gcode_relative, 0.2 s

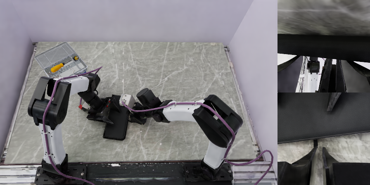R 246 11 19, 19 66 -73, 96 -29 0, 8. L 251 97 35, -29 -51 -81, 92 -40 -8, 70. Camera -167 25 960, 51 -4 -86, -2 -100 4

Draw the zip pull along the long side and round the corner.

T1 G91 G1 X21.3 Y-0.9 Z-0.2 A1.1 B-0.5 C2.4 S0.0
T2 G91 G1 X-0.3 Y-0.1 Z0.0 A0.0 B0.0 C0.0 S70.0
